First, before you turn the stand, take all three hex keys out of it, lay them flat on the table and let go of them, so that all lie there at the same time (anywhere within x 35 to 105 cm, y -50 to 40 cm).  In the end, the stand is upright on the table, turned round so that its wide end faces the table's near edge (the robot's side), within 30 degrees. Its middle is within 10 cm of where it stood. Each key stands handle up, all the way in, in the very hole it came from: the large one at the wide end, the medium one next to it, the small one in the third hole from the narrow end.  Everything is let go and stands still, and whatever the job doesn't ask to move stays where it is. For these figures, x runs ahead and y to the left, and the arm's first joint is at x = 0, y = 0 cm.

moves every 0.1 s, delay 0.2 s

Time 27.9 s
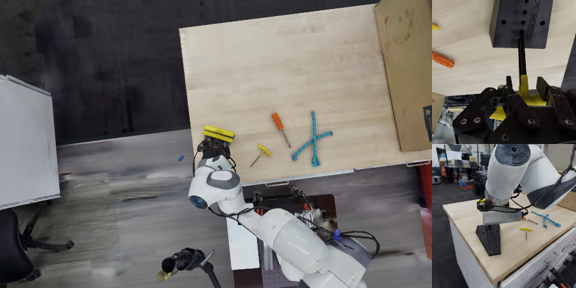C586 R503779275518571568403501526045e579674176

R498502503
R498502502
R499502502
R498502502
R499501501
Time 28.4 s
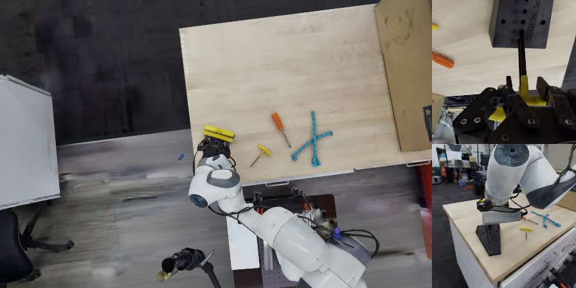C586 R503779276518571568403501526045e579674176

hold
hold
hold
hold
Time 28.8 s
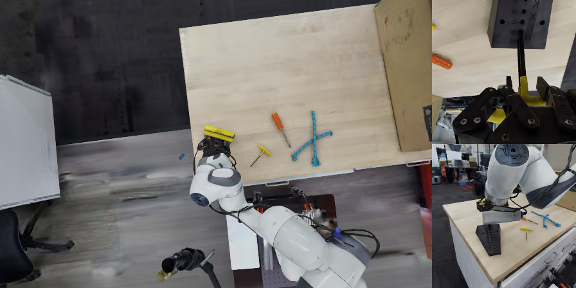C586 R503780276517572567403500525045e579674177

R499500499500500499460
R500499499500500499460
R500499499500500499460
R501499499500501499469
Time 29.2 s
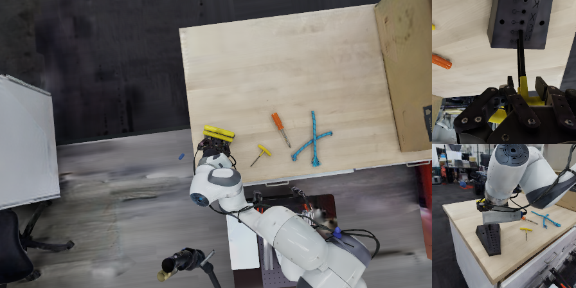C586 R502780276517572567403500524036e579674177

R501500500500501499479
R501500500500501499489
R501500500500501499489
R501500500500501499489
